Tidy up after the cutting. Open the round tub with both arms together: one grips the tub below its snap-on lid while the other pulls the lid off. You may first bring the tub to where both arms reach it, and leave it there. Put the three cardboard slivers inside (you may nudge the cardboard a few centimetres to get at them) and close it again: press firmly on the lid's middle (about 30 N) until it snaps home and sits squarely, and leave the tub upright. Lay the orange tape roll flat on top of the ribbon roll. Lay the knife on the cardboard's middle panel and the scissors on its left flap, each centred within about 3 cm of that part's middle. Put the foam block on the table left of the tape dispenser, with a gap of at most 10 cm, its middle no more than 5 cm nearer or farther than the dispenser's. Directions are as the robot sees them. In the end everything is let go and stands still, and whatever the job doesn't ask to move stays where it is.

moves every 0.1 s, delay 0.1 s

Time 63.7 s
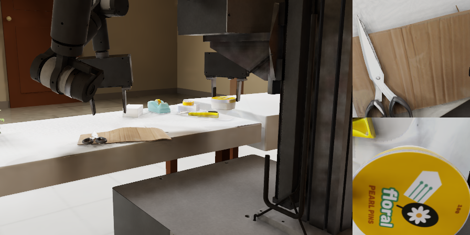C511 R547550576499600501587501451085e601512573 L453550519506598518600494502085e432515455

R488501496500503500500 L509501508504507499500
R486502496500503500500 L509501508505507499500
R486502496500503500500 L509501508505507498500
R491501497 L506501505503505499500
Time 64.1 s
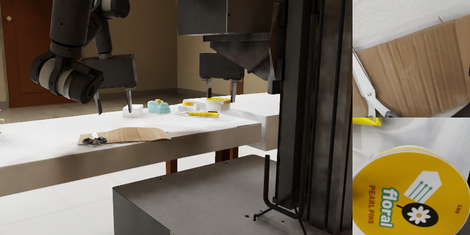C511 R542550575500600501585501447085e598511572 L457550523510597523599492492085e432516454

R491501497500502500500 L507501505503505499500
R488502496500503500500 L509500507504507498500e506505497
R487502495500503500500 L510500508505507498500e507505497
R487501496500503500500 L510501508505507499500
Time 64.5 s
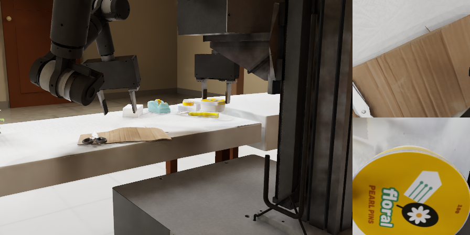C511 R537551573500600501583500444085e594510571 L461551525514595527598491481085e432517453

R491501497e496494504 L507501505503505499500
R490501497500502500500e496494505 L507501505503505499500
R488502497500503500500 L509501507504507499500
R487502496500503501500 L509500508504507498500
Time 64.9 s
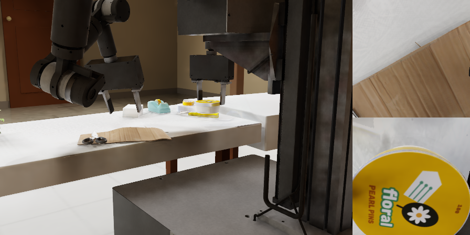C511 R533552572500600501580500440085e591508571 L464551529518593532596491472085e433518452

R487501495500503501500 L509500508505507498500
R491501497 L507501505503505499500
R490501497500502500500e494492504 L507501505503505499500e506503499
R488502496500503500500e492491504 L509500507504507499500e506504498
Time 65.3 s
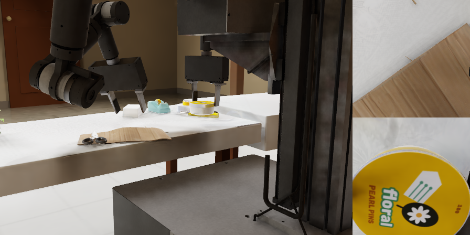C511 R528553570499600501578501437085e588507569 L468551531524590535592491462085e433519451

R487502496500503500500 L509501508504507499500
R486502495 L509501508505506498500
R490501496500502500500 L507501505503505498500
R490501497500503500500 L508501505503506499500
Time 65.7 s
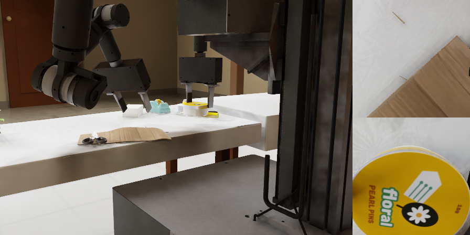C511 R523554568500600500575501434085e584504569 L472551534529587539588491453085e434520450

R487502496500503500500e492491501 L509500508505507499500
R486501495500503500500e492490502 L510500508505507498500
R487501496500503500500 L510501508504507498500
R492501498 L506501505503505499500
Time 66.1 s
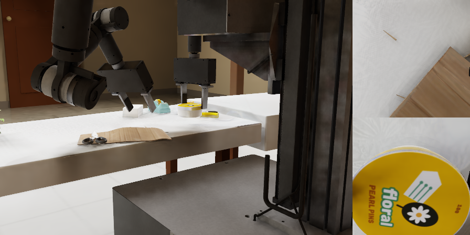C511 R517554567500600501572501431085e580501569 L476552538535584541582493443085e434520449

R491501497500502500500 L506500505503505499500
R488502496500503500500 L509500507504507499500
R487502495500503501500 L510500508505507499500
R488501496e493490501 L509500507504506498500
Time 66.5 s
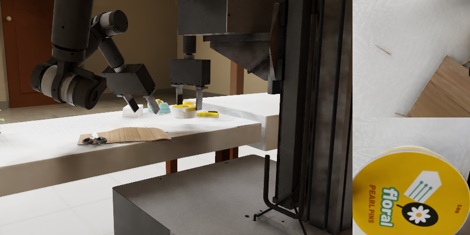C511 R513555565500600500569500428085e577499567 L479552540541581542576495436085e434520449

R491501497500502500500e494489503 L507500505503505498500
R493501498 L507501505503505499500
R492502497500502500500 L507501506503505499500
R491502497 L507500505503505499500
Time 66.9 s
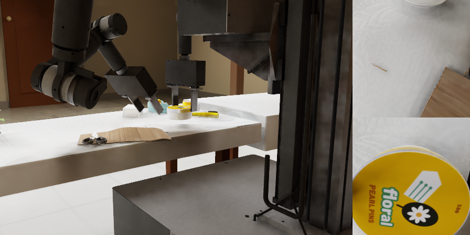C511 R509556564500600501567501426085e574496567 L483553542546578542571497429085e434519450

R492501498500502500500 L506500505503504499500
R494501498 L505501505503504499500
R494502498500501500500 L505501504502504499500
R495501498e497493502 L505500503502503499500
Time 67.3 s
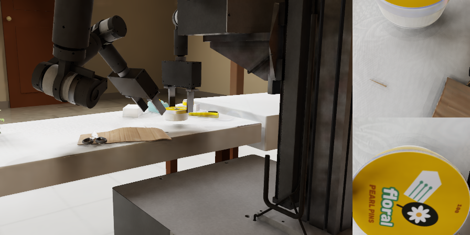C511 R506557563500600501565501424085e572494565 L485553544550576542566499425085e434519450

R497502499e499494504 L503501503
R499504500 L502502502
R499504500 L503502502
R499503500 L503502502
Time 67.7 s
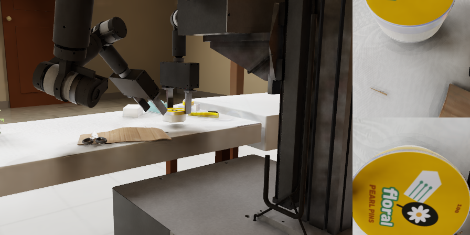C511 R505558562500600501565501424085e571493565 L486554546551575542564499423085e434519451

R500503500 L502503501
R500503500 L501502501
R499503500 L501502502
R499502500 L502502502
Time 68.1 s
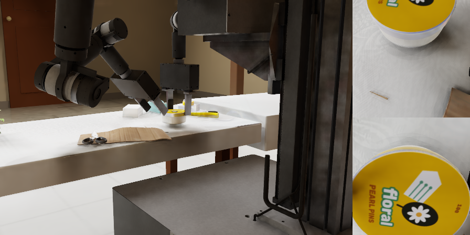C511 R505559562500600501565501424085e571493565 L487554547551574543565499424085e435519451

R500502499 L502501501
R500502499e501497504 L501501501
R500502500e501496505 L501502501
R500502501 L501502501
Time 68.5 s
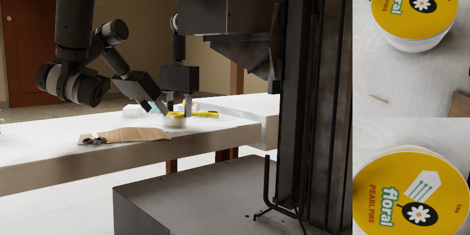C511 R505560562500600500565500424085e571493565 L487555547551574543565499424085e436519452

R499502500 L502501501
R499502500 L502501501
R500502500 L501502501
R500502500 L501502501
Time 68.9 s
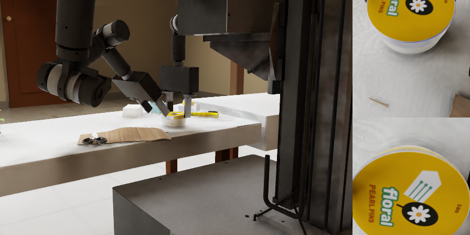C511 R504561562500600501565501424085e571492566 L488555548551574543565500424085e436519452

R499502500 L501501501
hold
hold
hold
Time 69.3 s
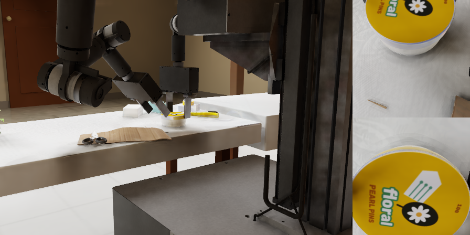C511 R504561562500600501565501424085e571492566 L488556548551574543565499424085e436519452

hold
L503505502
L505509504
L506509505
L505508505
L504507504
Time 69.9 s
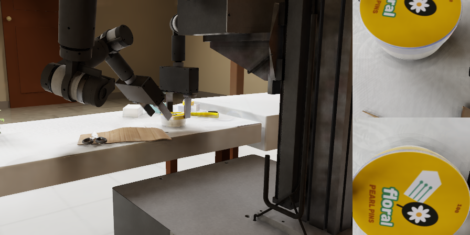C511 R504561562500600501565501424085e571492566 L490559550551574543565500424085e438520453

L504507503
L504507503
L503506502
L503505502
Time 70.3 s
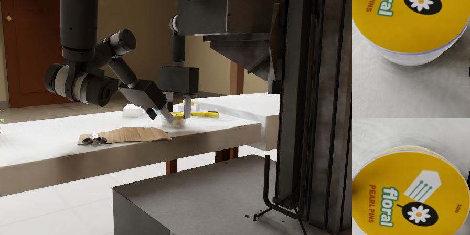C511 R504561562500600501565501424085e571492566 L492562551551574543565500424085e440520454

L502504502
L502504502
L502504502
L502503502
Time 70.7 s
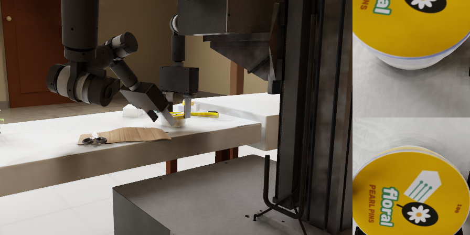C511 R504561562500600501565501424085e571492566 L493564552551574543565500424085e441520454

L501502501
L502501501
L502501502
L502501502
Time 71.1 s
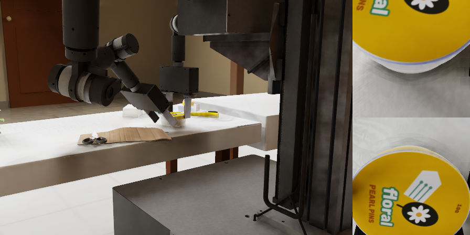C511 R504561562500600501565501424085e571492566 L494565553551574543565500424085e441520455

L502501501
L502501501
L502501502
L501501502
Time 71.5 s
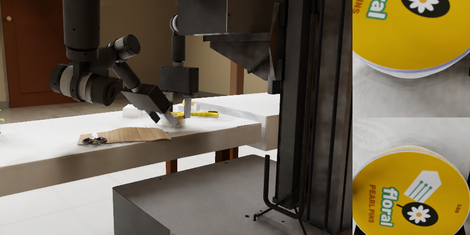C511 R504561562500600501565501424085e571492566 L494566553551574543565499424085e442520455

L501501501
L502501501
L502501501
L502501502
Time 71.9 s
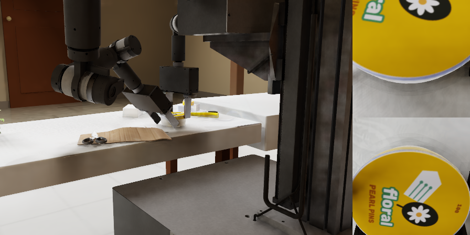C511 R504561562500600501565501424085e571492566 L495566554551574543565499424085e443520456

L502501502
hold
hold
hold
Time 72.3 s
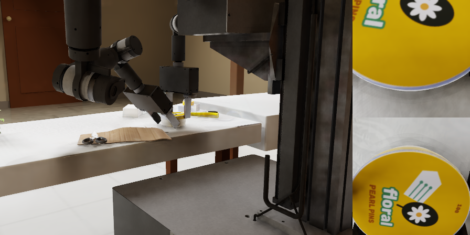C511 R504561562500600501565501424085e571492566 L496566554551574543565499424085e443520456

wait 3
R500501500500501500490 L500500500500501500460
L501500500500501500460
L500500500500500500460
L500500500500500500460
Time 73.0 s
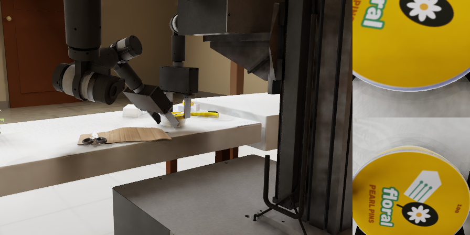C511 R504561562500600501564501423085e571492566 L496566555551575543564500423079e443520457

L500500500500500500460
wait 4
R500496500
R500492500
R500495500
R500495500
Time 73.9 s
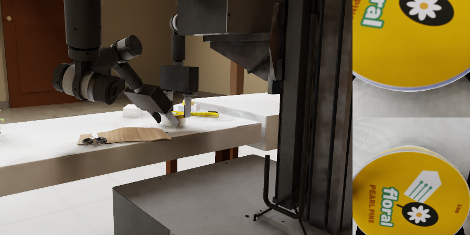C511 R505561563500600501564501423085e571492566 L496566555552574543564500423079e443520457

R500491500
R499494500
R499495500
R500494500
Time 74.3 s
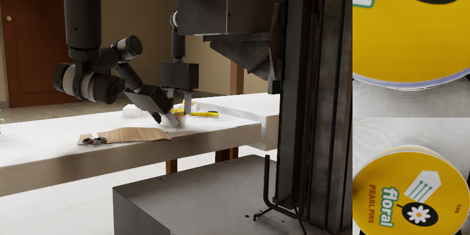C511 R505558563500600501564501423085e571491566 L496566555552575542563500423079e443520457

R500494500
R500494500
R500496500
hold
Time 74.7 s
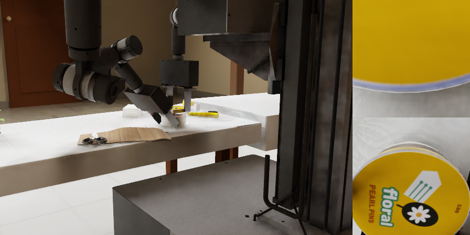C511 R504556562500600501564501423085e571490567 L496566555552575542563500423079e443520457

hold
hold
R504496503 L500500500500500500514
R507493506 L500500500500500500508
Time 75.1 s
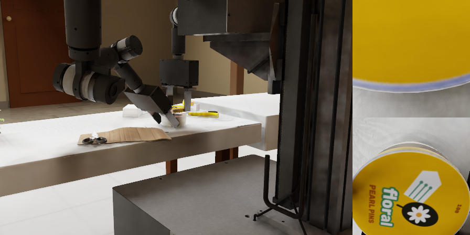C511 R504555562500600501564501423085e571490567 L496566555552575542563500423080e443520457

R508492508
R509492508
R509492507
R506494505
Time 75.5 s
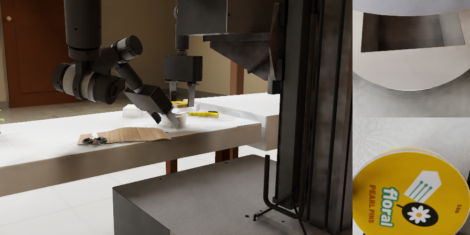C511 R508552565499600501564501423085e573490570 L496566555552575542563500423088e443520457

R507494504 L499498499
R510492503 L497497498
R511492503 L496497497
R510492503 L496496497
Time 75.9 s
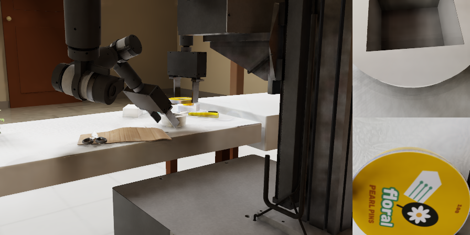C511 R511548567499600501564501423085e576490573 L495565554551574543563501423088e443520456

R510492503 L497496497
R511492503e506507501 L497496497
R511492503e506507501 L496496497
R507496502 L498498498
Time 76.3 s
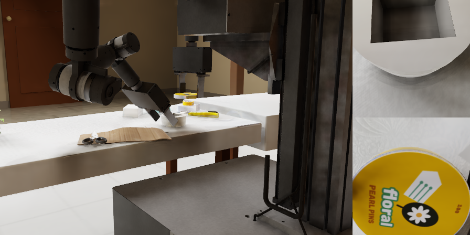C511 R516544568499600501564501423085e579492575 L494564553551574543563501423088e441520456

R516489503 L496481497499495501500
R528479505 L493463494499491502500
R529478507 L492461494499492502500
R527480507 L493464495499492501500
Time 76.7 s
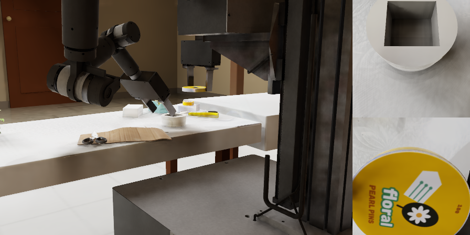C511 R525538569499600501564501423085e583493578 L492554551547576545570499429088e441520455

R514489504e505506500 L496481498500496501500
R503498501e499506495 L499496500
hold
hold
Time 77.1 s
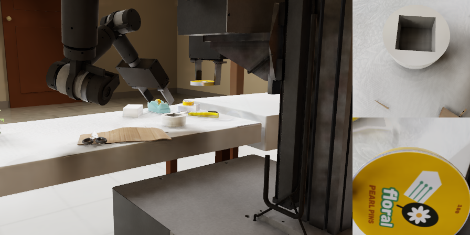C511 R530534571500600501564501423085e585494579 L490546550544576548574500433088e440519456

hold
L498503500495493501460
L495505500490486502460
L495505500490486503460
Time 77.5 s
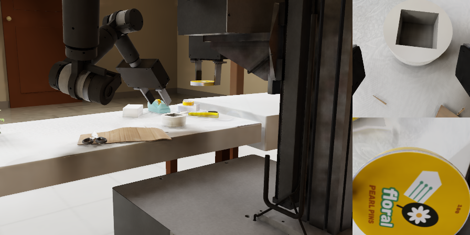C511 R530534571500600501564501423085e585494579 L490548550540579546579497438059e442519458

L494505500490486503463
L494505500490485502480
L495505501490485502493
L495506500490486502500
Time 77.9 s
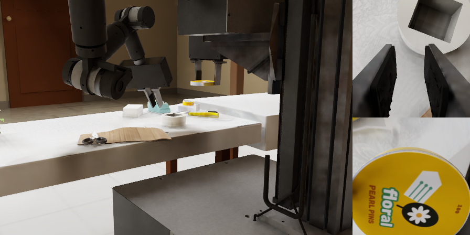C511 R530534571500600501564501423085e585494579 L487550550526588540591491459018e447517464

L495505500490486502500e505488517
L495505500489485503500e503485518
L494504500490485503500
L494504500490486502500
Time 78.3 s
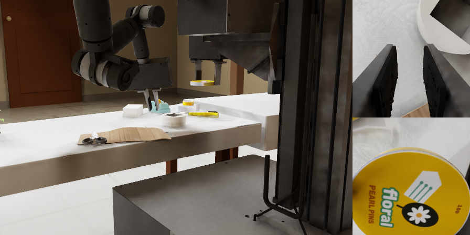C511 R530534571500600501564501423085e585494579 L485553549515594530598490483017e451512471

L495505500489486502500
L495505500490485502500e502480518
L495504500490485502500e499478518
L495505500490486503500
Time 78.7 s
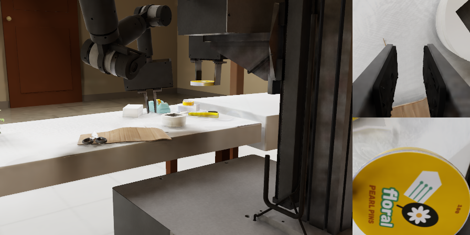C511 R530534571500600501564501423085e585494579 L482556549506598516599493507017e454505478

L496505500490486502500
L497506501494491501500
L497507501497497501500
L497507500498498501500
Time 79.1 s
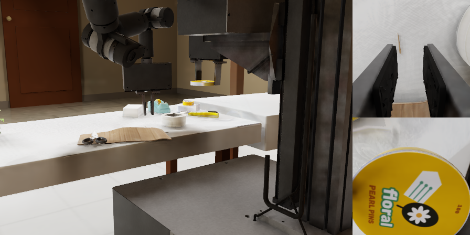C511 R530534571500600501564501423085e585494579 L480558550501600506597498524017e454496485

L497506500
L498506500499498500500
L499506500
L499505500
